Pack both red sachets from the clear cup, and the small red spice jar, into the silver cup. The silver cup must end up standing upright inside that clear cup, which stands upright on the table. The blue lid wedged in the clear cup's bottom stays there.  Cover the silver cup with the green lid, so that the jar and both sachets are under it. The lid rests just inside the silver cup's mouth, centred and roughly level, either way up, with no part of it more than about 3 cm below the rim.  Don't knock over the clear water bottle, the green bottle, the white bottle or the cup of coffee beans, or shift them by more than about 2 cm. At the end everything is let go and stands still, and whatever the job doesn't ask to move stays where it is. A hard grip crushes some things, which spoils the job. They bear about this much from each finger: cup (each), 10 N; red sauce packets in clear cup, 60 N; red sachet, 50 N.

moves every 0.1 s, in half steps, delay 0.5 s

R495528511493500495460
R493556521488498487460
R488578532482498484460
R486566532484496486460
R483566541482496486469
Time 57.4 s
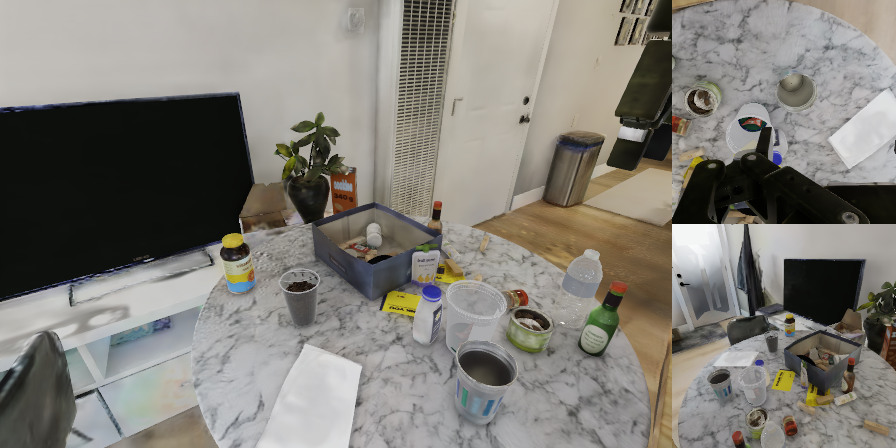C527 R577528328492600499417492445088e686469270

R482568545482494484477
R480572549482494484486
R481552541486494488495
R480554547484494486500
R478556551484494484500
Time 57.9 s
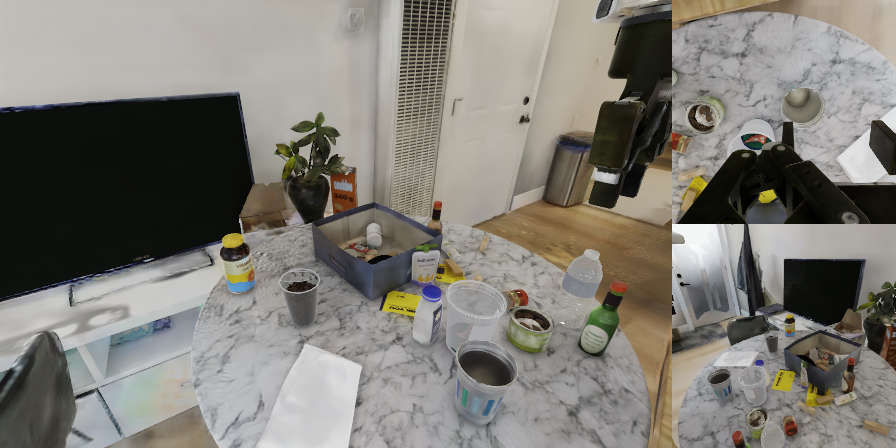C527 R576538330499600492416495445055e680464275

R475564558482492482500
R478550549486494486500
R475554554484494486500
R473558558484492484500
R472566564482492482500
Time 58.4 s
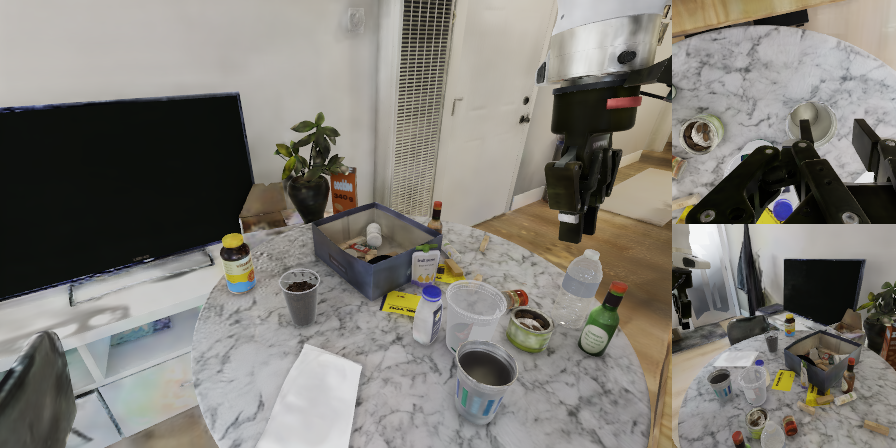C527 R574553336510598480417497444036e666458287

R477550553484494486500
R477554555484494484500
R477556557482492482500
R476562562479492480500
R482546551482492484500
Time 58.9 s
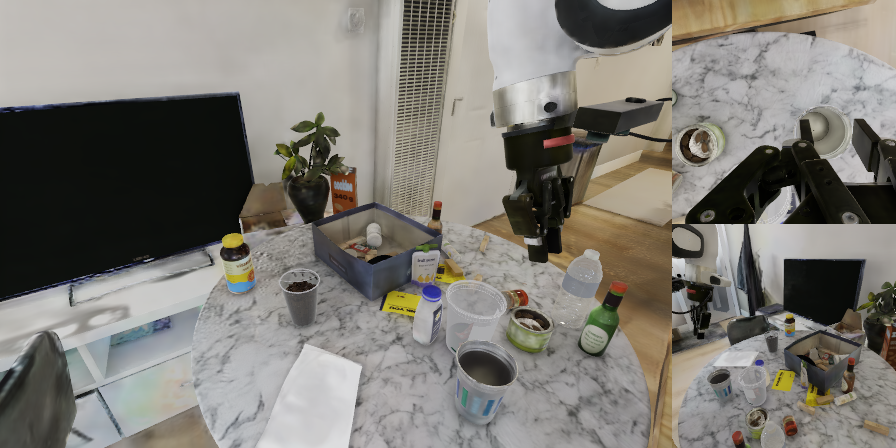C527 R572563342519594472418499443036e652455299

R481548555482492482500
R481550559479492480500
R478556563479492479500
R481544553482492484500
R479550557482492482500
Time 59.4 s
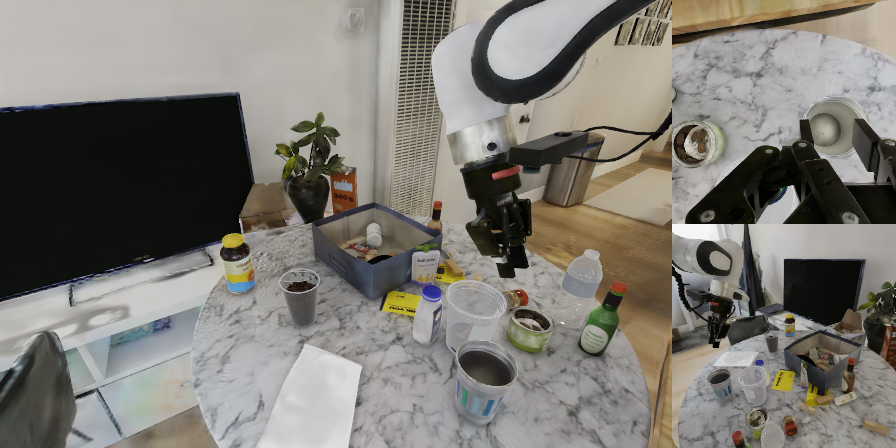C527 R568576351528589464419501441036e637458315

R479552559479492480500
R478554563479492480500
R481546555482492484500
R482544551484492484500
R486536544486492486500
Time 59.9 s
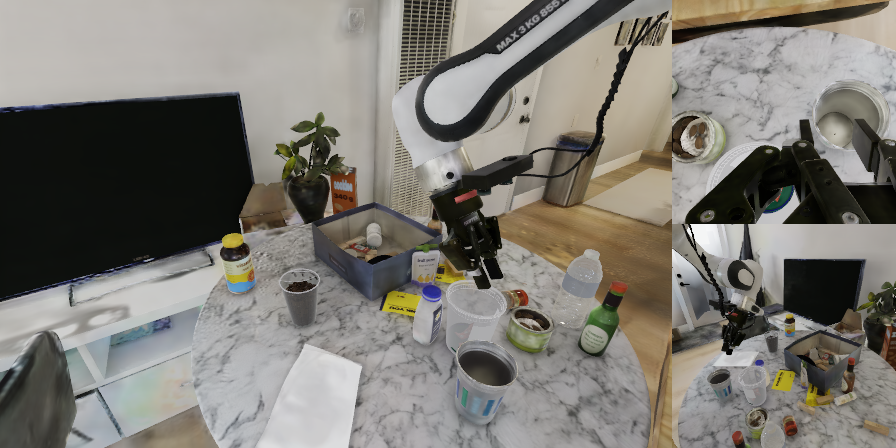C527 R565588359538581456421503438036e622468332

R487530542486494488500
R489524538489494489500
R492518533491494491500
R494512531493494493500
R495508527493494493500
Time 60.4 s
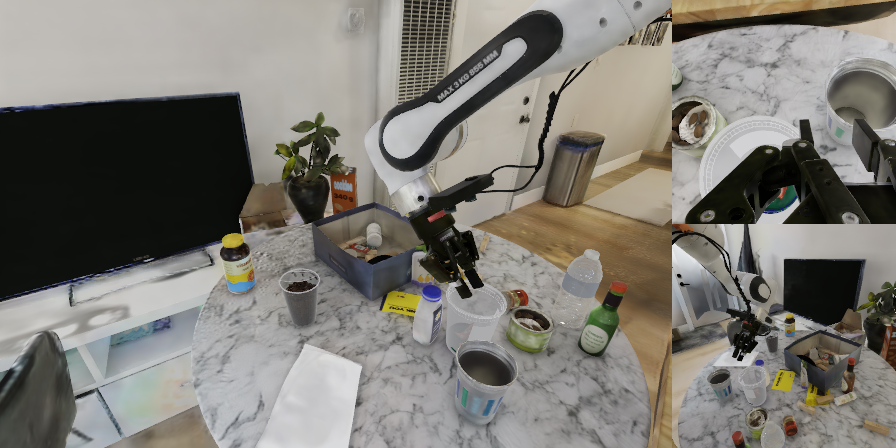C527 R562597366546573450424505436036e612480343

R497506525493494493500
R497508525493494493500
R497508525495494493500
R499506522495496495500
R500500518498496496500
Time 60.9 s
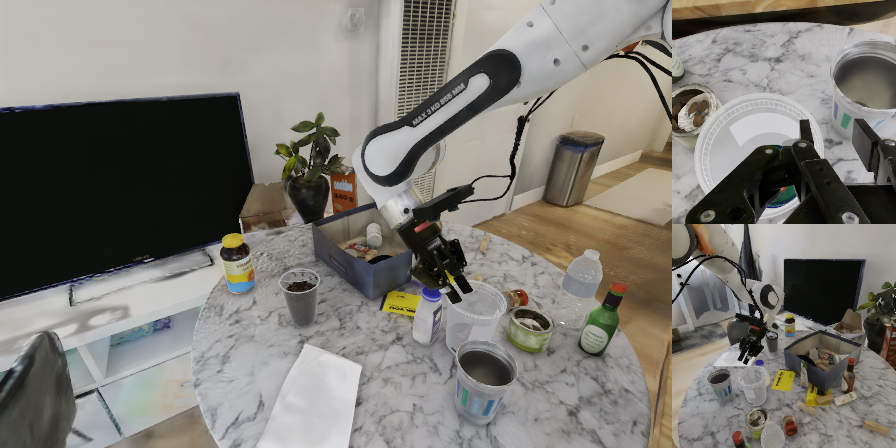C527 R560603370550568447425505434036e607490349

R502494514498496496500
R504490512498496496500
R506490511498494496500
R506490511498494496500
R503494510
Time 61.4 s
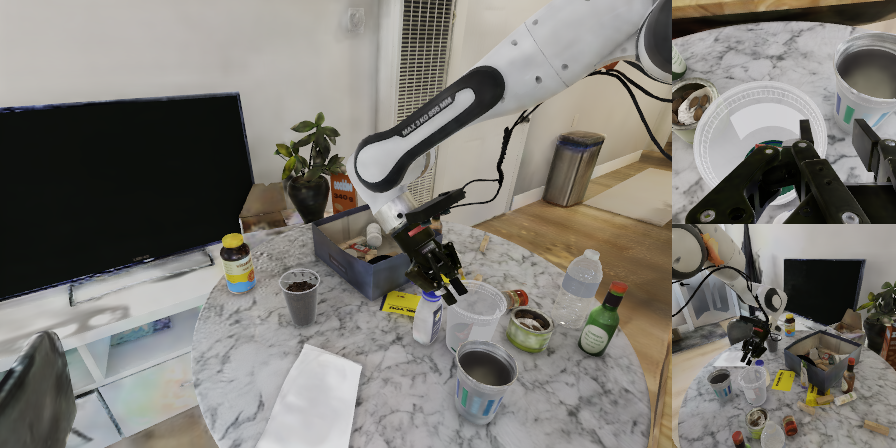C527 R559606372552565445425505434036e604495352

R501498506
hold
hold
hold
hold
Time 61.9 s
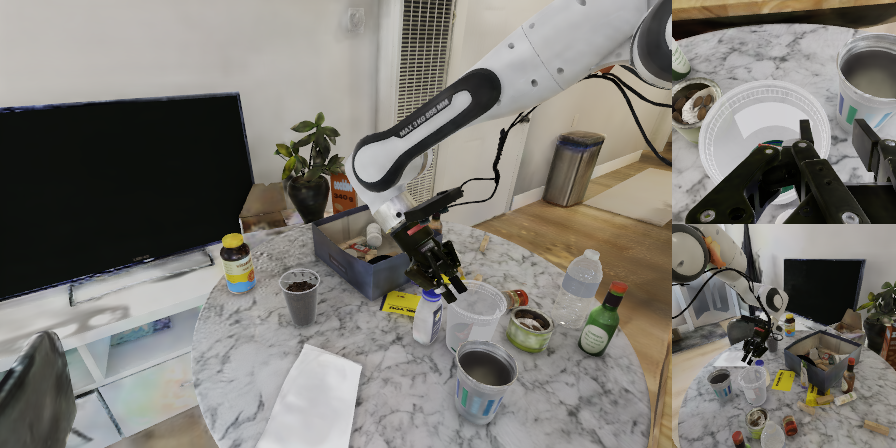C527 R560605373554564445426505433036e604497352

hold
hold
R509514493
R514526486
R518536482
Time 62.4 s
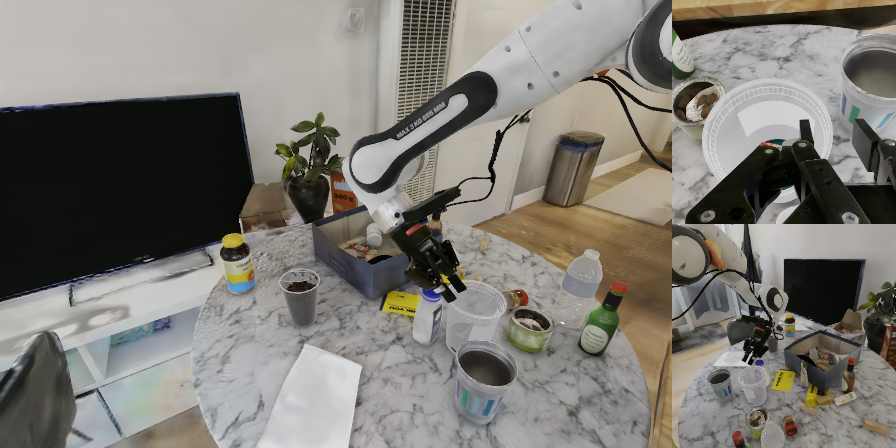C527 R560605374555563446427505432036e603498352

R518540482
R516538484
R512532486
R511528489505502505500
R511526489505502505500
R511524489504502503500
R509518489
R507514491
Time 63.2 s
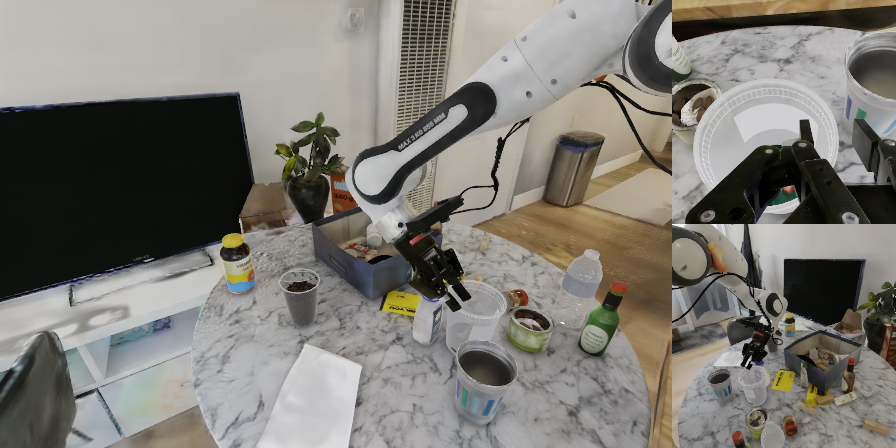C527 R562609371556562445427505432036e602499352

R507514491
R505512493504502503500
R505510493504502503500
R503508496505502505465
R503508496505502505465
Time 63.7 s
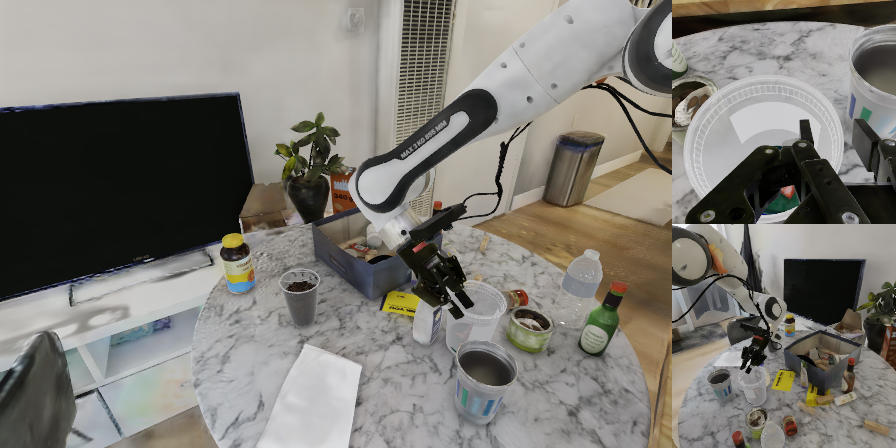C527 R563613370556562445427505432036e602499352

R503506494502502504467
R503504494502500504476
R503502494502500504485
R503500496502500504491
R501500496502500502491
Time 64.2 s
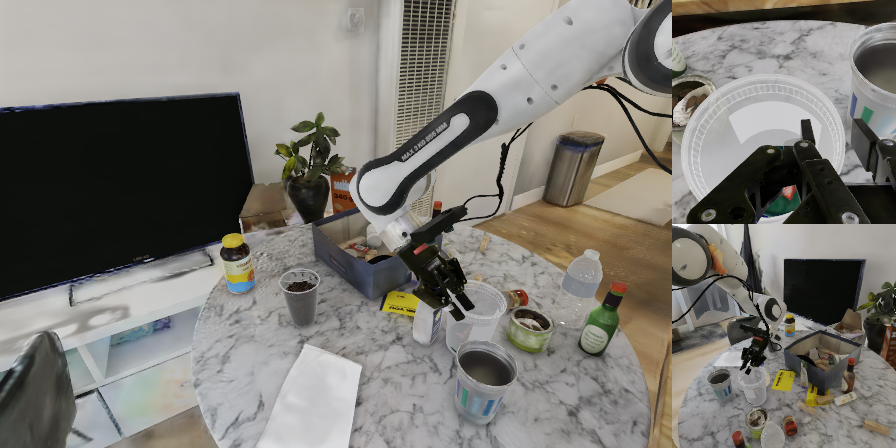C527 R564614370556562445427506432029e602499352

R502498498500502502491
hold
hold
hold
hold
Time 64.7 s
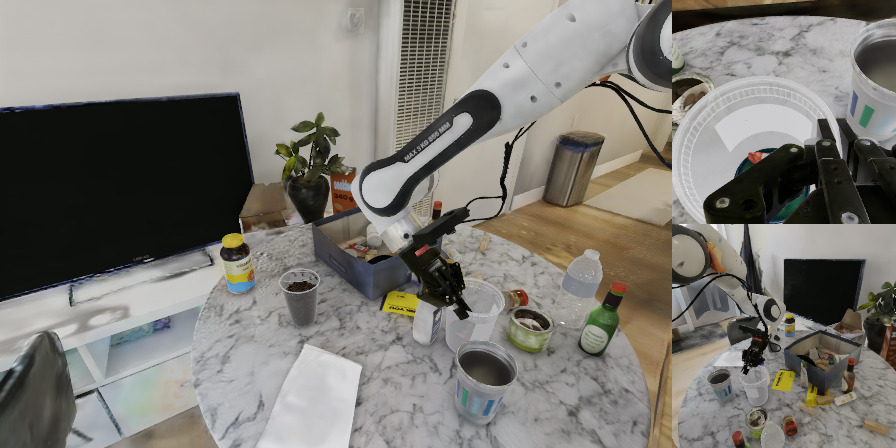C527 R564614369555564446427505432009e603497352

hold
hold
R496498497
R496498497
R496498497
R496498497
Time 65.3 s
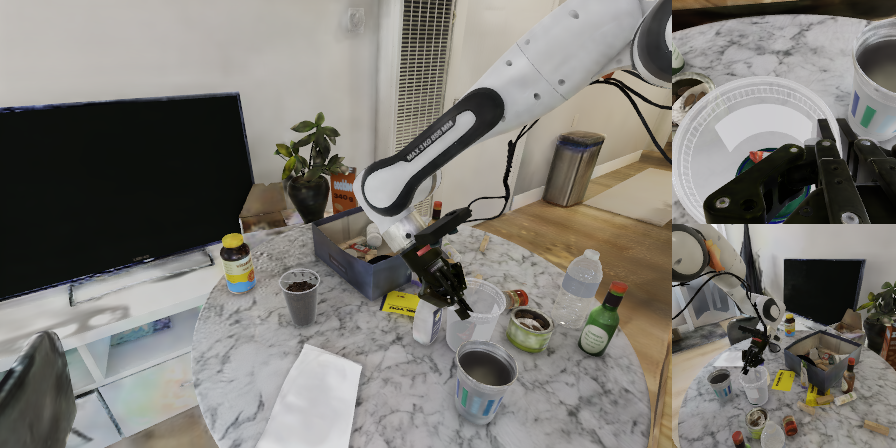C527 R565614369554564446427505432009e603496352

hold
hold
hold
hold
hold
R504468499
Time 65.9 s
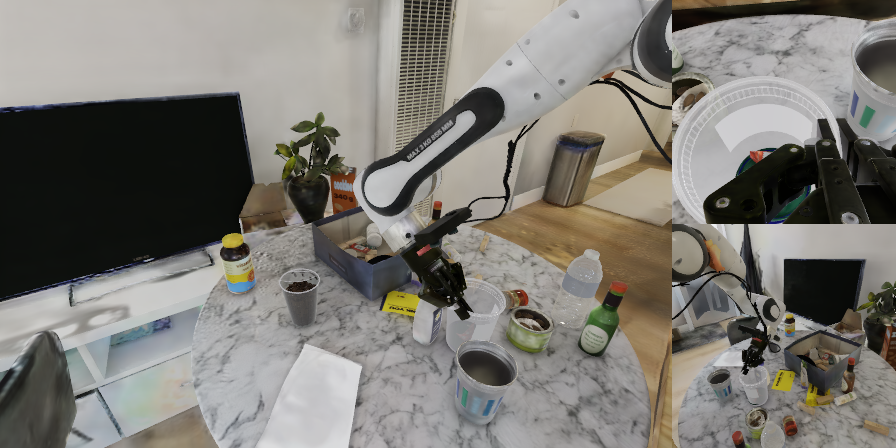C527 R564614369554564446427505432009e604496352

R508436497
R509390495
R513358492
R509340489
R504336487
R486358486517502504491
R468382486529504508491
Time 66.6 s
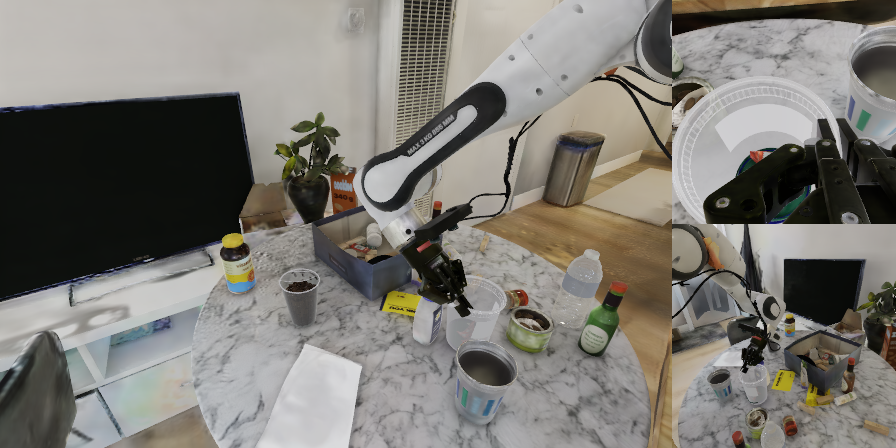C527 R564609369554564445426505433009e605493350

R448416485539506509491
R435442480544508510491
R441472483537506507491
R436496488539506507491
R429512495541508509491
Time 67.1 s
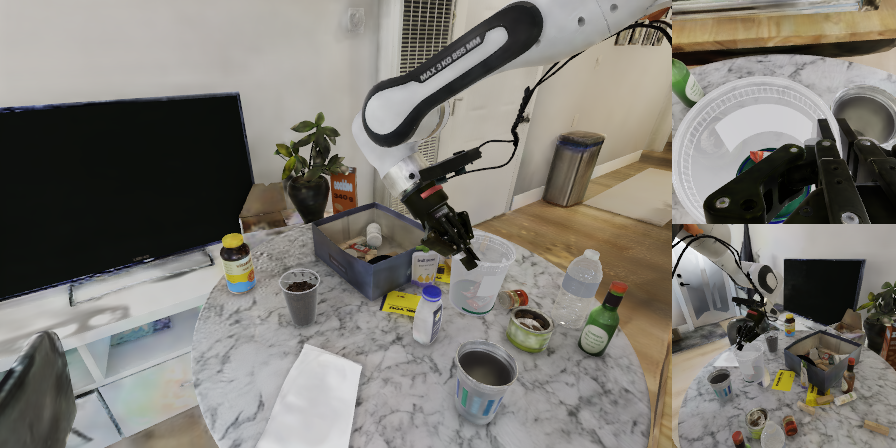C527 R562582369552567447426504433009e611482344

R440518504537506507491
R438524502539506507491
R432532503543506509491
R442530501539506507491
R441542498541506509491
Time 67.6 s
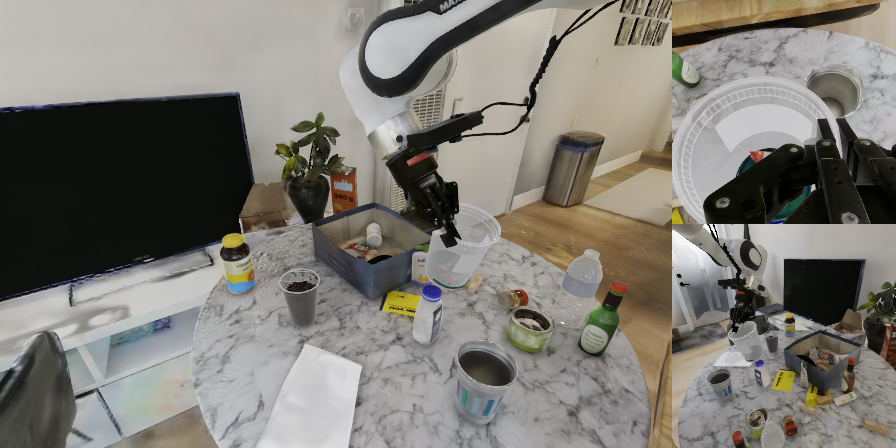C527 R549571366544581461423512437009e614474336

R439552500544506510491
R452548502537504509491
R458560501539504509491
R458570503542506511491
R466564504537506509491
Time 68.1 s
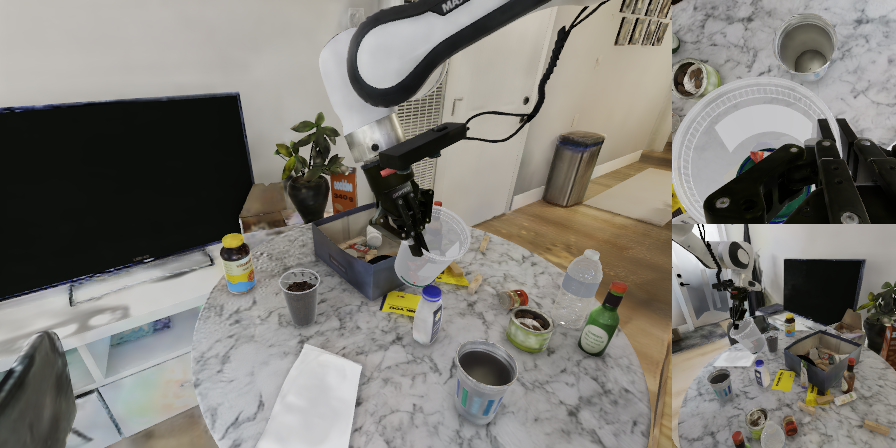C527 R534575364536591478419519445009e612473331

R470574502537506509491
R471584506542506511491
R475576509537504509491
R477584507538504511491
R475588507540504513491
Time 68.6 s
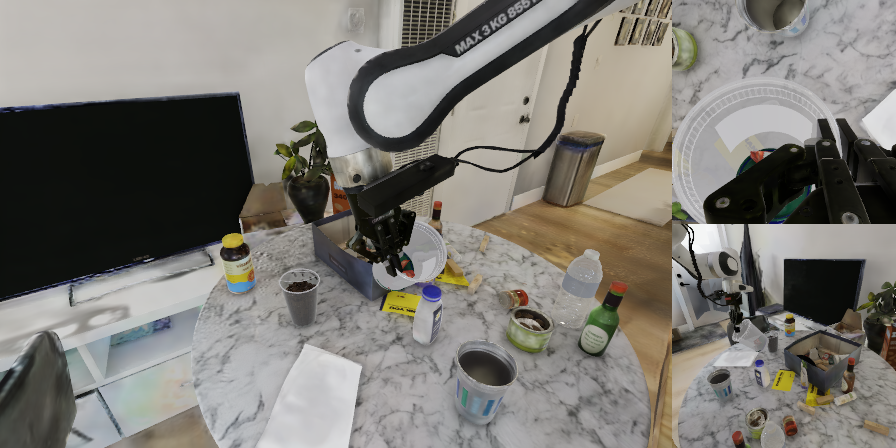C527 R525584364530595496416524452009e609474328

R479576509536504512491
R480582505538504511491
R478586505540504513491
R480574505536502512491
R480582503536502514491
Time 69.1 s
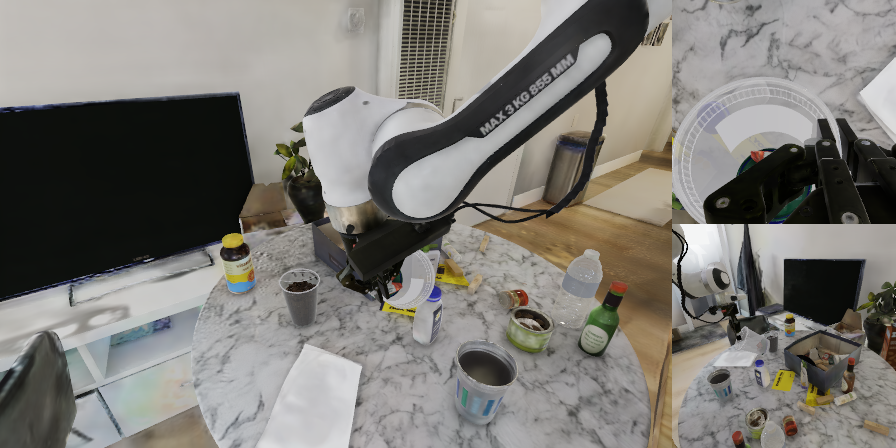C527 R520598363524596515412528461009e606475325

R476586505540502515491
R478572505534502512491
R478580501534502512491
R474584501538502513491
R471572506534500514491
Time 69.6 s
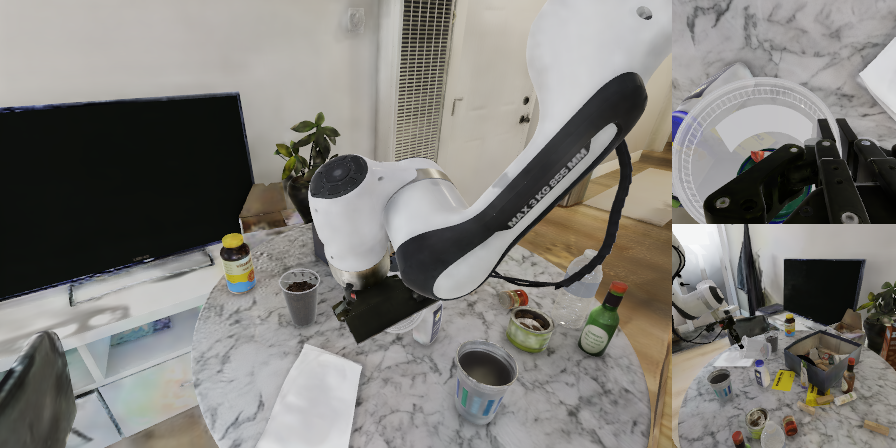C527 R518612364518592535409529471009e599480322

R472558500540496513491
R475544495546494514491
R479526491552494513491
R482514486556496513491
R482504486560496512491
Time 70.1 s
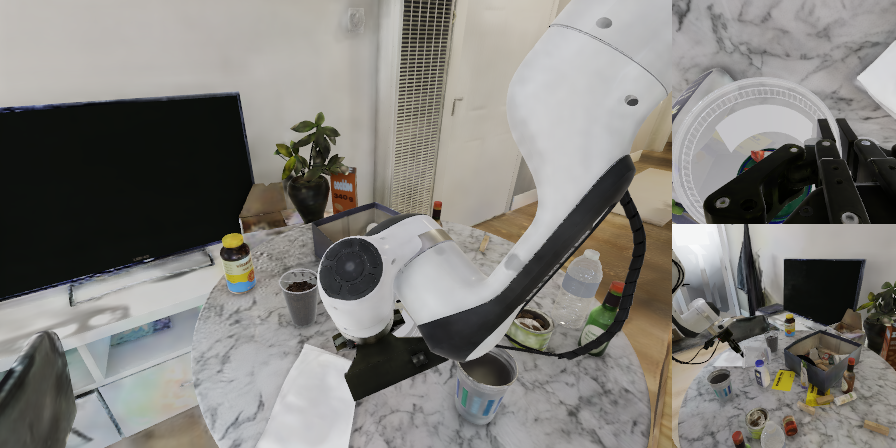C527 R517625364514584553406528481009e591487317

R482498488560494512491
R484492482560494512491
R485488478558494513491
R484482470548492510491
R484480468537492507491
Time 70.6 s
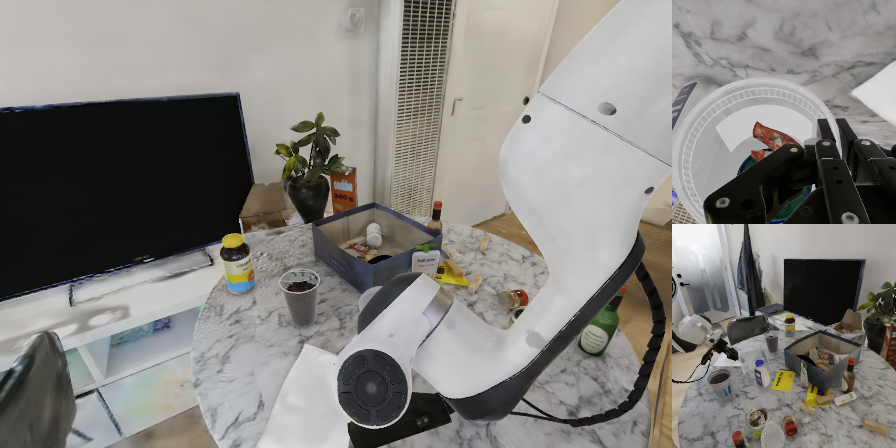C527 R516633362509568573404526488009e585495306

R482478472529492506491
R482482486521492505491
R485470490517492504491
R487458492514494502491
R487462492512494502491
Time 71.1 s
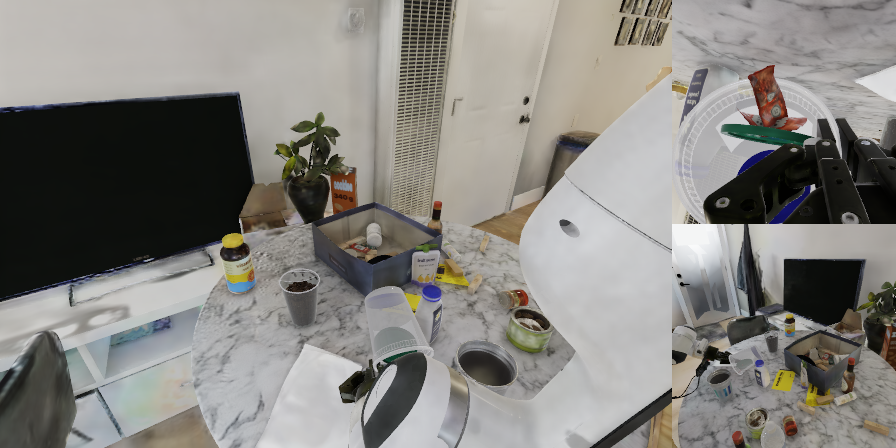C527 R518631356507543590403522497009e581503291

R487470492510492501491
R487478494508492501491
R490484497506494501491
R492486499506494501491
R492486499506494501491
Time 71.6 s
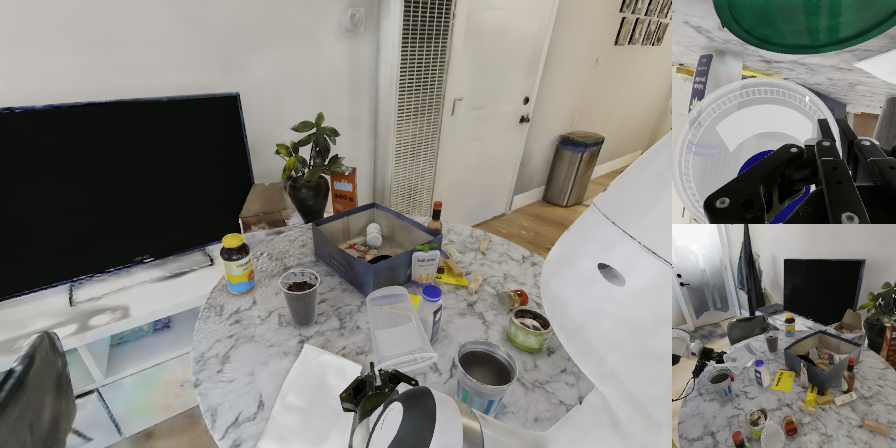C527 R518628353505535594402520498009e581505286

R494488497506494499491
R498492496504496499491
hold
hold
hold
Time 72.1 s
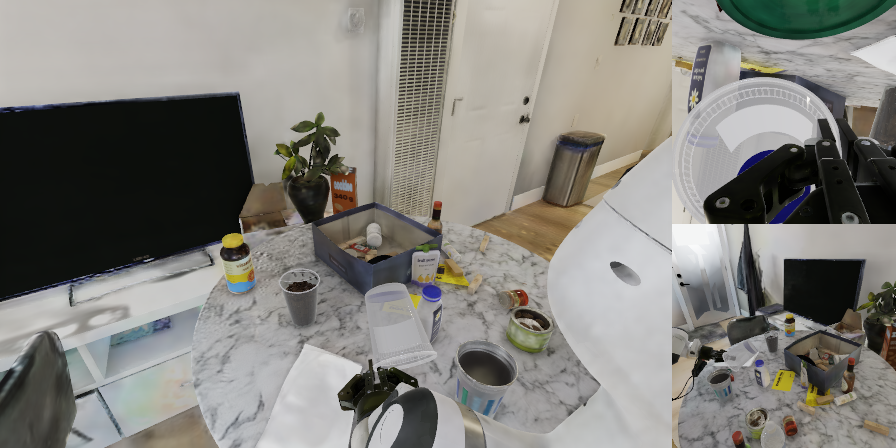C527 R517625353505533594402520498009e582504286

hold
hold
hold
hold
hold
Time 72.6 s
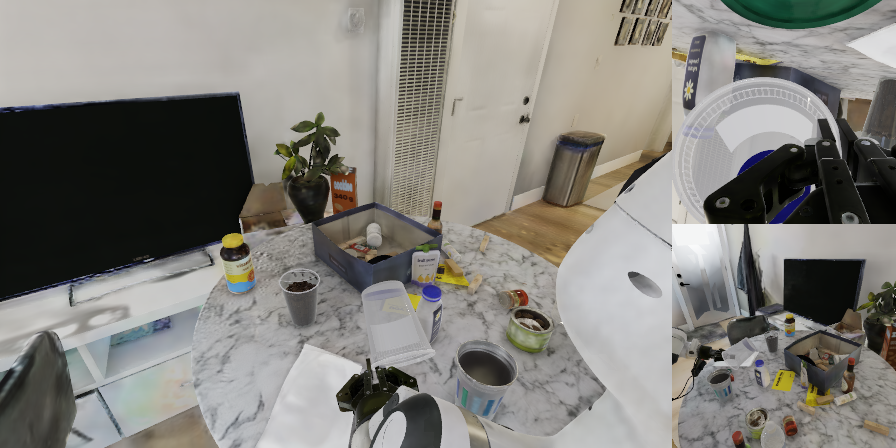C527 R516624352502531595402520496009e582504284

R504480501485498494491
R510458503468498490491
R517440504456496484491
R523426507445496479491
R531420506441496477491
R536422501439496478491
R538426495439496478491
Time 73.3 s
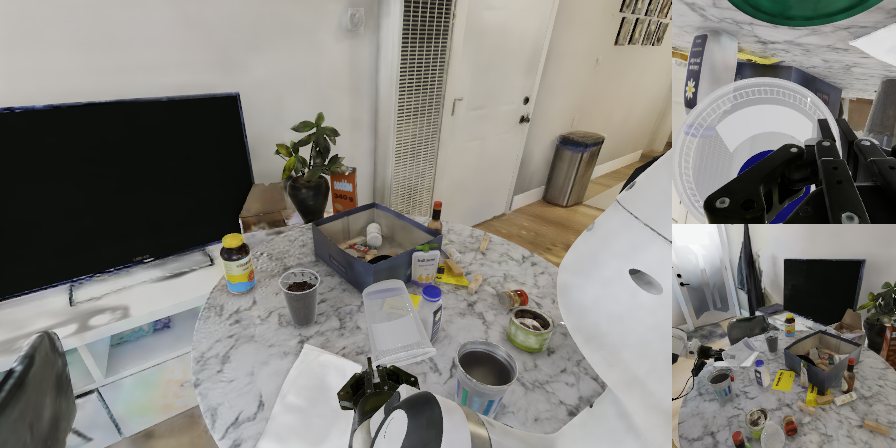C527 R516623352502532595402520496009e583502285

R537430491439496480491
R535432489439494480491
R533432490441492479491
R531432492441492481491
R529430494441492483491
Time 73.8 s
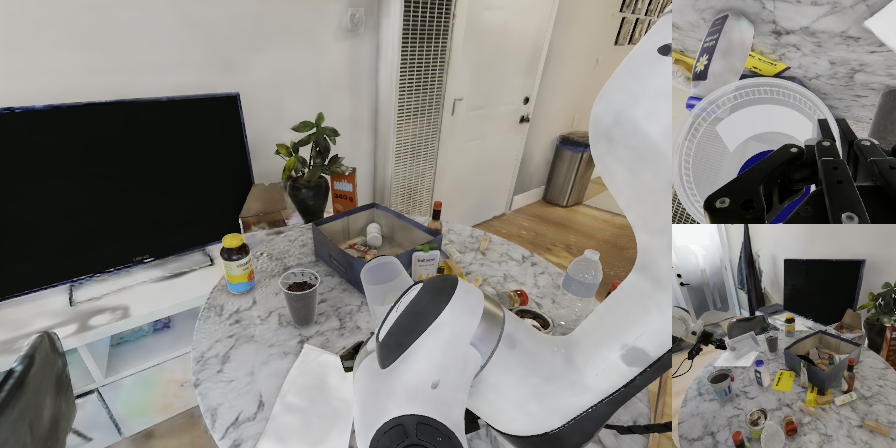C527 R519610355506557582405528487009e594483297

R528432496441492483491
R528432498444492485491
R534432502445492483491
R537432503445492483491
R537434505445492483491
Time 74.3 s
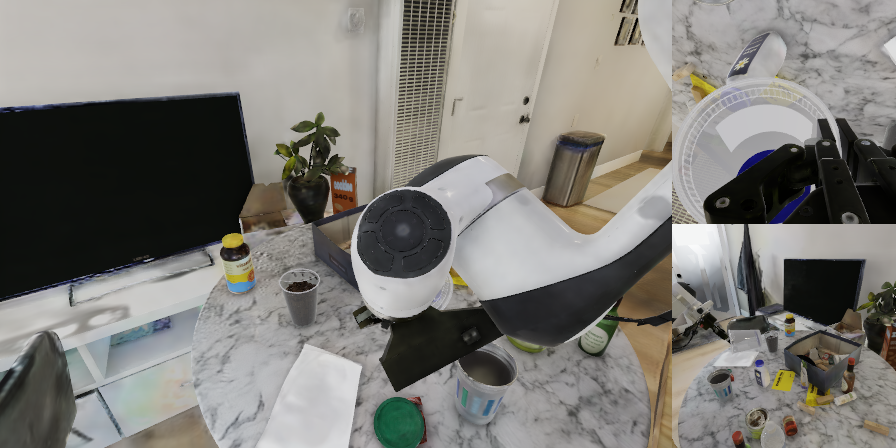C527 R525596356514580559409535475009e609469307

R537436507445492483491
R540444511445492483491
R540452513445492483491
R542462517444494485491
R545468520444494485491
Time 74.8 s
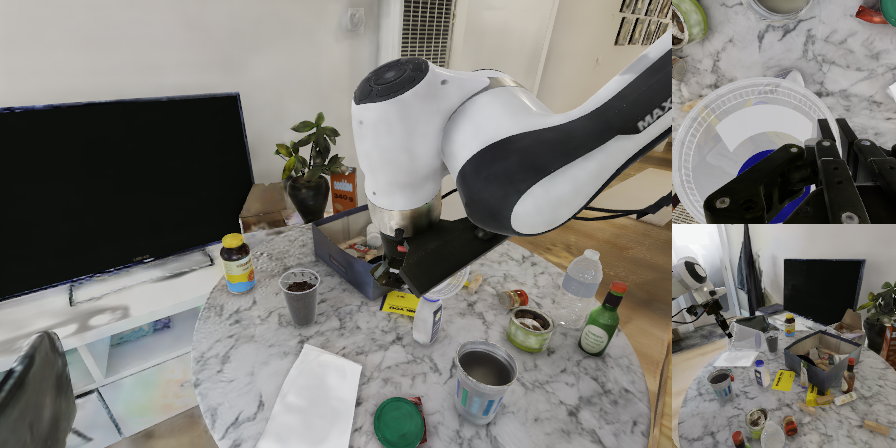C527 R535583357524593527414533460009e620463312

R545480524444494485491
R544490527446494485491
R540506527446496487491
R536518530444496487491
R532532528444496485491
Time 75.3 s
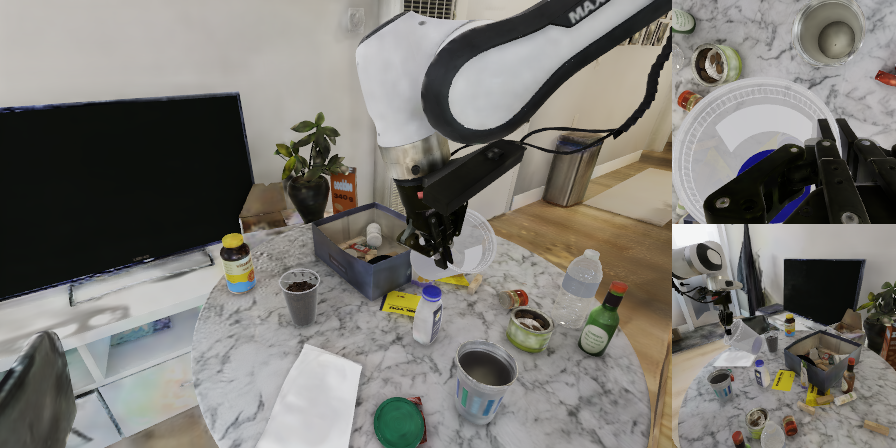C527 R546575359535594500419530449009e623462316

R526542529444496485491
R514558526444496485491
R503568524444498487491
R491584521459498491491
R482594520471500498491
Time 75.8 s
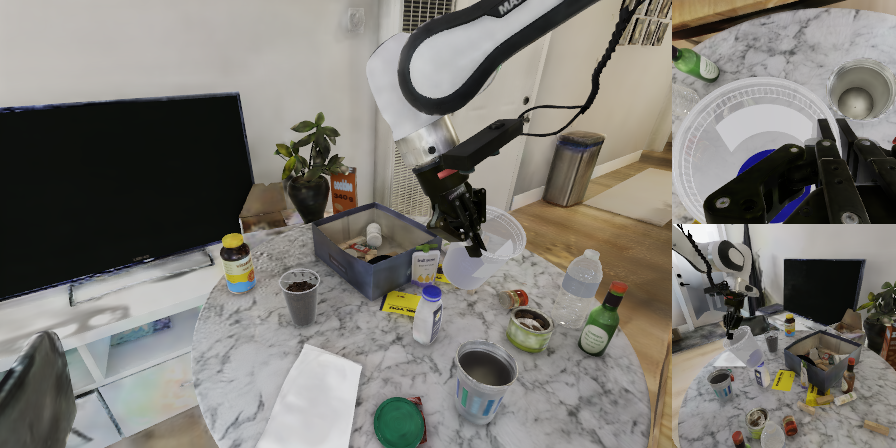C527 R561574363546584472424521439009e620466323

R480598515482500500491
R475568509488500504491
R469570510493502507491
R467570512495502509491
R467574512495504509491
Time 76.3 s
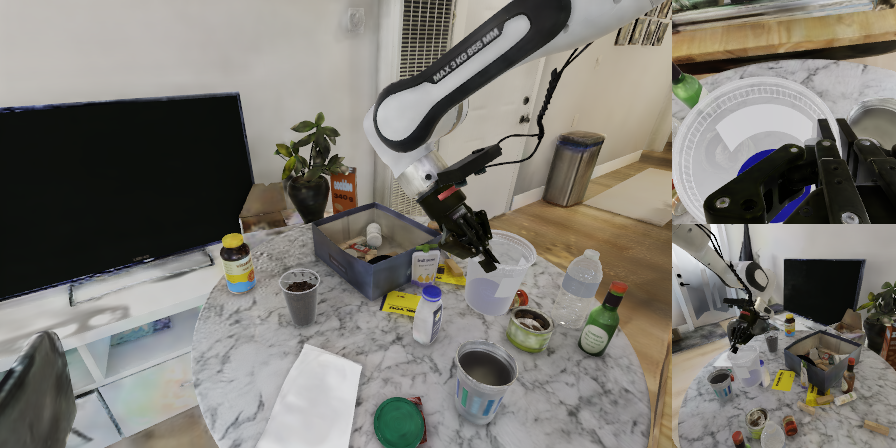C527 R570585366555567450427510433009e609477334

R469572512495504509491
R470562514495504509491
R470554514495504511491
R469546512497504510491
R469540512497504510491
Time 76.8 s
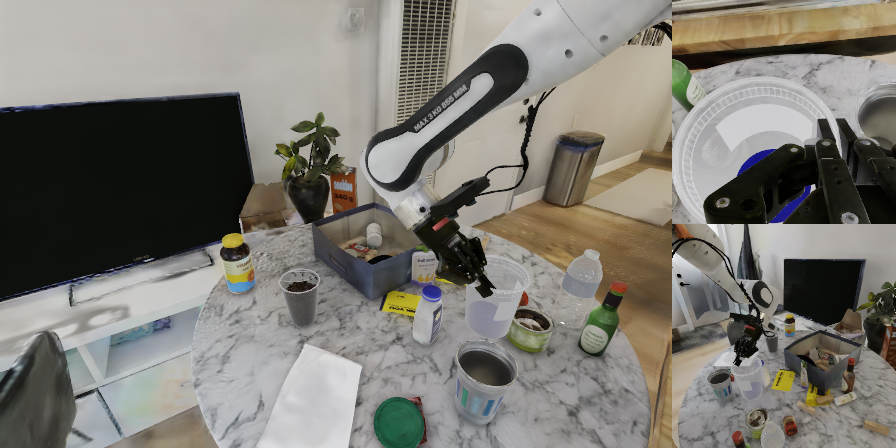C527 R571598366558563448428509431009e602485338

R471534510497504510491
R471532510497504508491
R471534510495504509491
R471534510495504509491
R471532510495504511491
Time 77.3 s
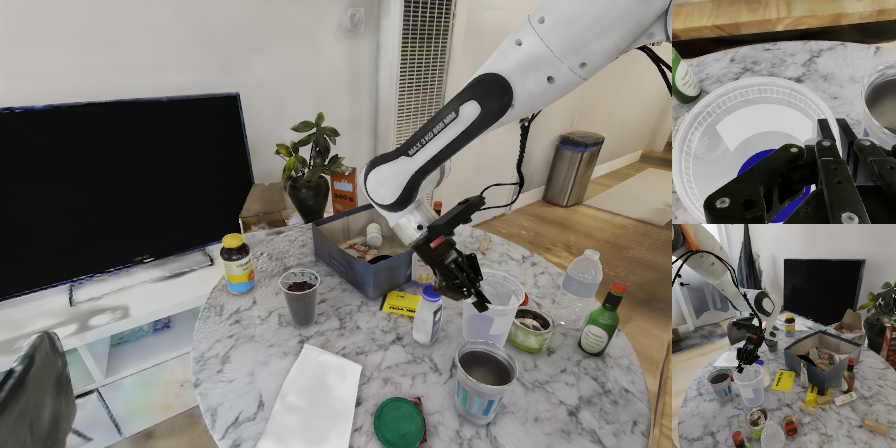C527 R571607366558562448428509431009e600489340

R471530510497504510491
R471524510497504510491
R471520510497504508491
R471518510497504508521
R473518510497504508521
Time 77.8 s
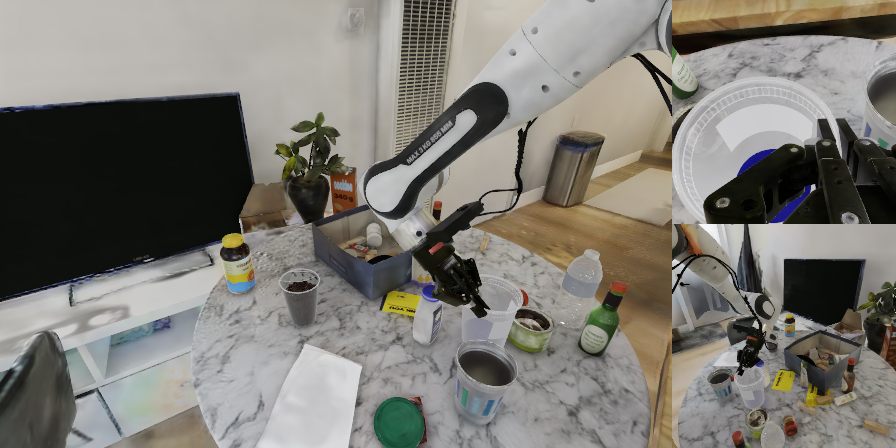C527 R571610366558562448428509431009e599491341

R473516510497504508521
R473516510497504508513
R477516509497504508500
R485512508497502506500
R492508503
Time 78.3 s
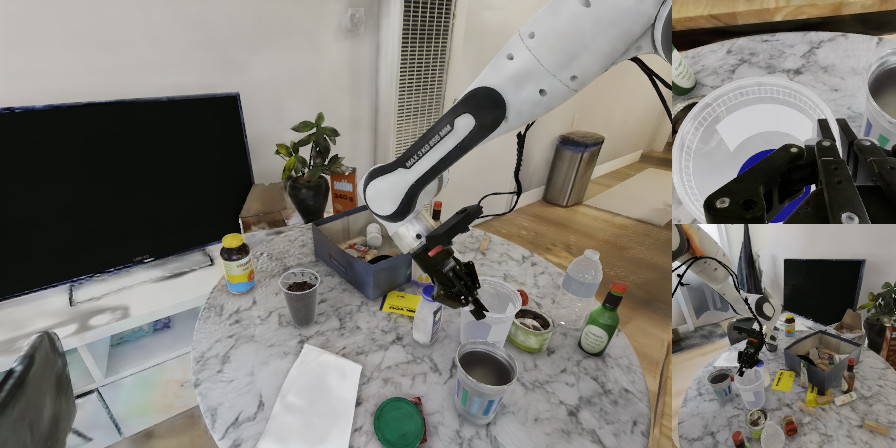C527 R570611366558563448428509431013e598492341

R496504501
hold
hold
hold
hold
